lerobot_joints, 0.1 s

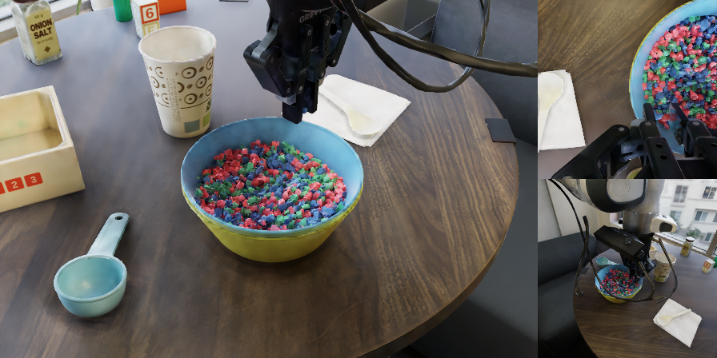R joints -1 7 -3 -108 0 116 -12, 591 -40 110, 1 -1 -100, -13 99 -1, 21. Camera 231 315 442, 57 -50 -65, -66 -75 0
{"j1.pos": -0.9, "j2.pos": 6.6, "j3.pos": -3.0, "j4.pos": -108.1, "j5.pos": -0.1, "j6.pos": 115.6, "j7.pos": -12.0, "grip.pos": 23}

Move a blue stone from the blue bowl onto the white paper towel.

{"j1.pos": -3.6, "j2.pos": 11.4, "j3.pos": -4.7, "j4.pos": -101.3, "j5.pos": 0.9, "j6.pos": 113.3, "j7.pos": -17.5, "grip.pos": 0}
